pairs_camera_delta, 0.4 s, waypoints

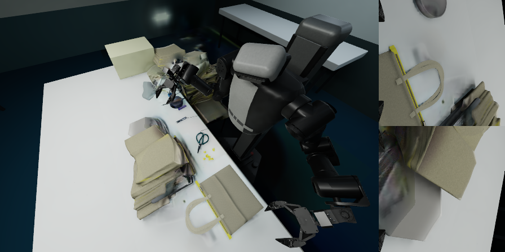R -204 -172 1008, -51 85 11, -79 -52 33, 92. L 331 417 591, -80 43 42, -13 -80 59, 92. Camera 932, 0 -58 -81

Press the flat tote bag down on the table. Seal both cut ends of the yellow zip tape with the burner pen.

R: position x=+12 y=-11 z=+16 rotation rx=+0.2 ry=+1.4 rz=+1.3 | L: position x=+2 y=+1 z=+17 rotation rx=+0.9 ry=+0.1 rz=-2.9 grip=-15
